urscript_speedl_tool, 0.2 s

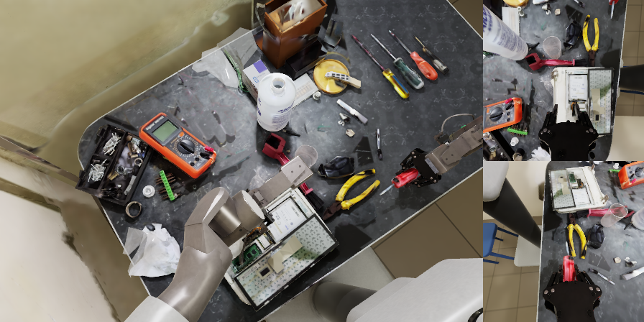R 389 917 204, -52 79 -32, -51 1 86, 27. L 33 863 123, 24 95 18, 60 0 -80, 43. Camera 985, -1 97 26, 100 1 0

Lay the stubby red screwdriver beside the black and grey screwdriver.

speedl(in_tool([-0.098, 0.078, -0.080, -0.34, 0.01, 0.44]), a=5) # right
rq_move(225) # right
speedl(in_tool([0.000, 0.000, 0.000, 0.00, 0.00, 0.00]), a=5) # left
rq_move(97) # left
